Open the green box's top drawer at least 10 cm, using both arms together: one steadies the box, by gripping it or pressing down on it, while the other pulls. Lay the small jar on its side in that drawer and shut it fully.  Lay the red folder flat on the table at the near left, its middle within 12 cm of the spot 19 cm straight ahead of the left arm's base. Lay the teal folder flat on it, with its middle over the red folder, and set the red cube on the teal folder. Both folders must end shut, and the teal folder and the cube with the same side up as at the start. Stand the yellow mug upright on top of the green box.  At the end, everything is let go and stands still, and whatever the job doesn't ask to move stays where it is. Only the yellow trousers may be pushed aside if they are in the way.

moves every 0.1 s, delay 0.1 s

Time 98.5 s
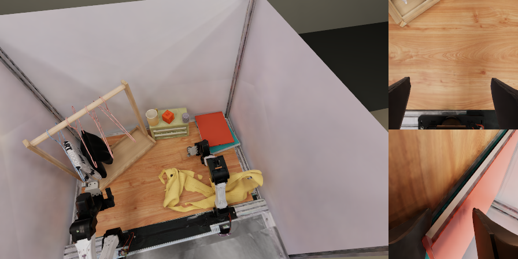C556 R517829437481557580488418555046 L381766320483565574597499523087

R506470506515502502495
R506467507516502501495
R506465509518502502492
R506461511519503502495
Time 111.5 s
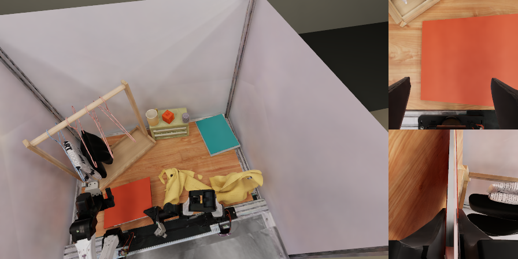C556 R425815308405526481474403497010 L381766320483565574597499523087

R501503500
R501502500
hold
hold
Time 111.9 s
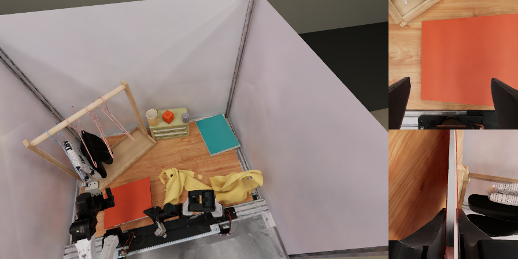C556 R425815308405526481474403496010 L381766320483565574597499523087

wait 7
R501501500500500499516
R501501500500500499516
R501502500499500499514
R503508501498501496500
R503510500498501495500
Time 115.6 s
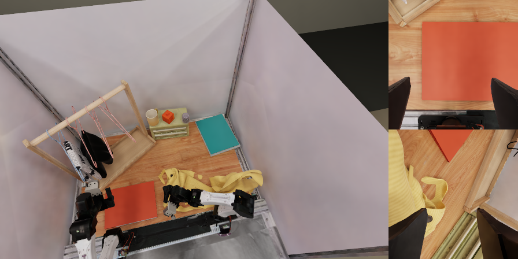C556 R457803340425563521439422517055 L381766320483565574597499523087

R525509526497507492500
R525509525496507492500
R528509531496508491500
R524508525496507492500
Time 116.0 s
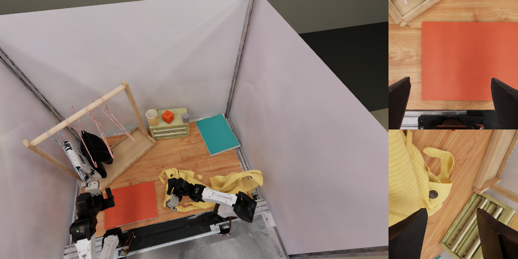C556 R463802351429565529440424524055 L381766320483565574597499523087

R523508524496506492500
R524510525495506492500
R527510531495508492500
R523512524495507492500
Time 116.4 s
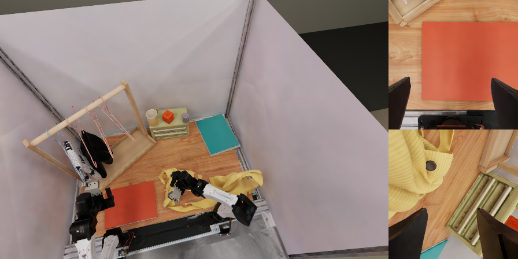C556 R470799362433565537443424530055 L381766320483565574597499523087

R523515521494506492500
R526516521493506492500
R531515526493508492500
R526515520493506493500
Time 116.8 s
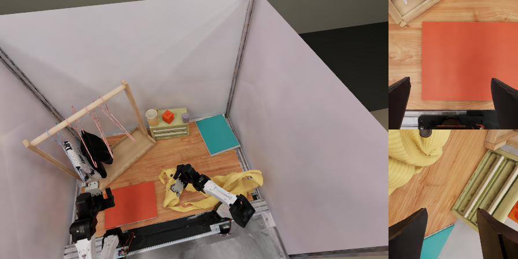C556 R476799372438566543445425536055 L381766320483565574597499523087

R526516515493505493500
R530518514492505494500
R536518518492507494500
R530517514492506494500
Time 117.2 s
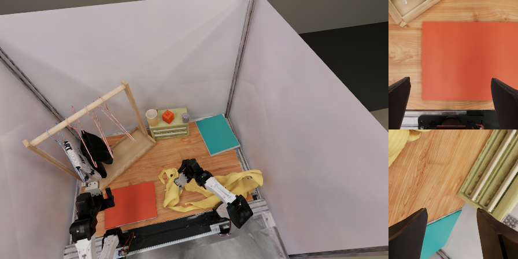C556 R487798382445567550449425542055 L381766320483565574597499523087

R529518511492505495500
R531518510492505495500
R538519514492506496500
R532520510492505496500
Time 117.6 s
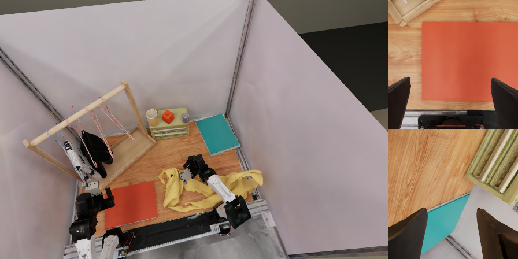C556 R495799387449567554451426546055 L381766320483565574597499523087

R530520509491504496500
R530519510492504497500
R536518514492506498500
R530518510492505498500
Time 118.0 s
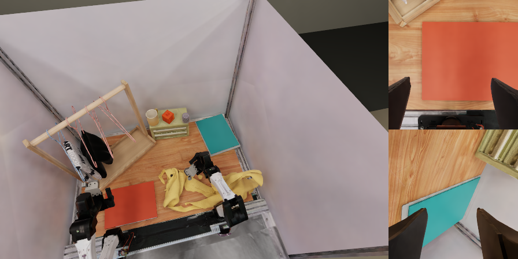C556 R505800393455568558455427551055 L381766320483565574597499523087

R527516510492504499500
R527515512493504499500
R534515516493506500500
R529515512493505499500
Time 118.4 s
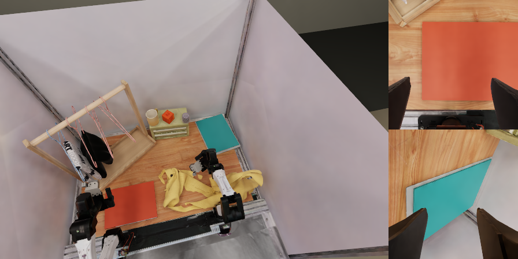C556 R518802400462570561460428557055 L381766320483565574597499523087

R527514512494505500500
R527513514494505500500
R533514518494506501500
R528515514494505501500
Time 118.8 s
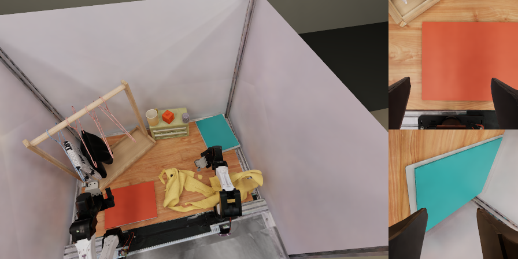C556 R526802405467570563463429560055 L381766320483565574597499523087

R528515513494505501500
R528516512494505501500
R534516517495506501500
R528516512495505501500
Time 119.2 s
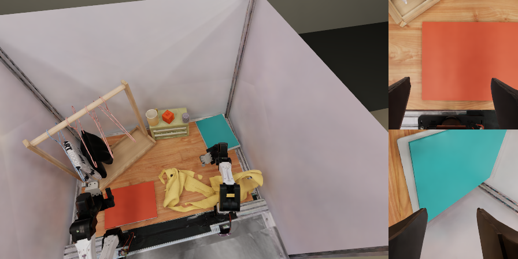C556 R536803411473570566469429563055 L381766320483565574597499523087

R528518510495504502500
R529518510496503502500
R535519513496504503500
R529519509496503502500
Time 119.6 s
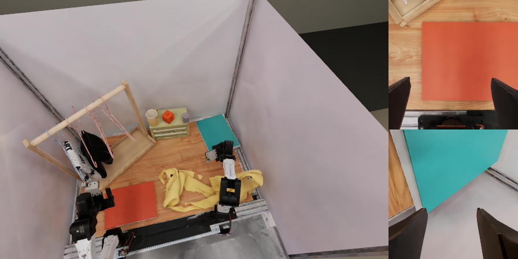C556 R547805416478570568473429565055 L381766320483565574597499523087

R528520508496503503500
R528520508497502503500
R535522510497503504500
R530521507497502503500
